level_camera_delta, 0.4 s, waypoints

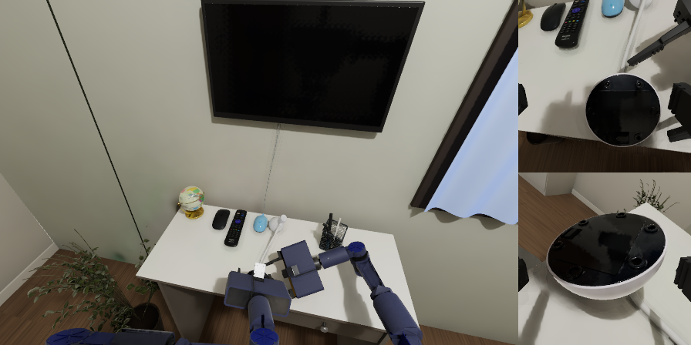R 40 730 422, -92 35 -15, -30 -44 85, 82. L -10 654 390, -8 61 79, 97 23 -8, 82. Base. Camera 783, 0 60 80, 100 -1 0

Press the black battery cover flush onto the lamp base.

R504493500 L499498500500500500499 B500500500
